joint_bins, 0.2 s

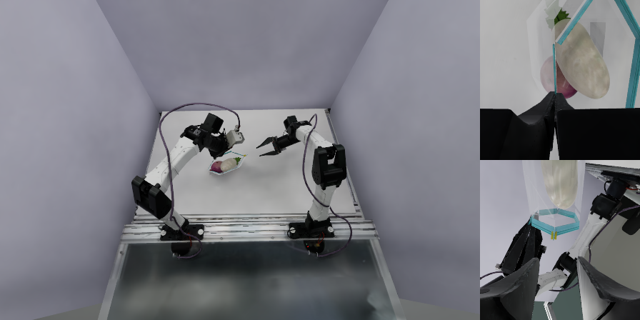R joints 10 114 88 -59 -63 66, 337 -76 187, -12 88 -46, -83 -34 -44, 38. L joints -31 93 91 -61 11 36, 311 108 208, 29 -40 -87, -92 -38 -13, 1. Camera -152 13 951, 50 1 -87, -1 -100 -2

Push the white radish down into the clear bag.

128 128 128 128 128 128 108 131 133 136 122 132 116 0
